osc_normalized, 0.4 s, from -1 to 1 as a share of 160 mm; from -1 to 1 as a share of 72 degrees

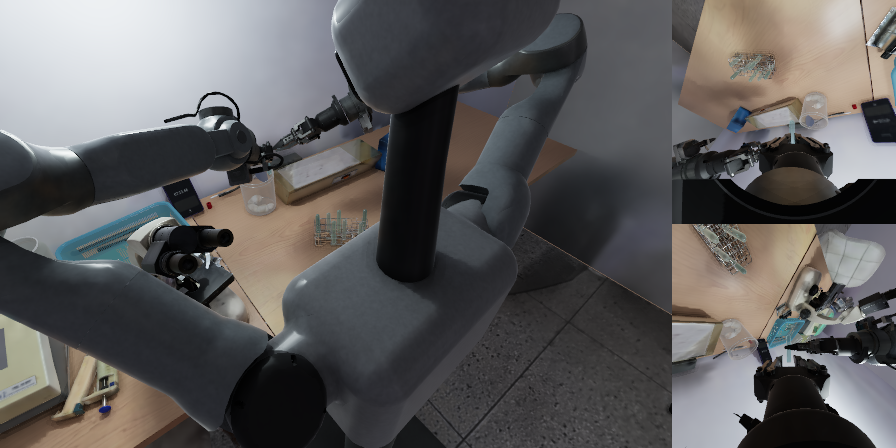R 514 -147 275, 42 81 -42, -49 59 64, 27. L 517 -112 248, 49 -58 -65, 61 76 -22, 10. Camera -160 258 733, 54 -49 -69, -67 -74 0

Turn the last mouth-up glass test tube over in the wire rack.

[0.012, 0.006, -0.002, 0.000, 0.000, 0.000, 0.38, -0.003, 0.001, 0.003, -0.304, 0.361, 0.394, 1.00]
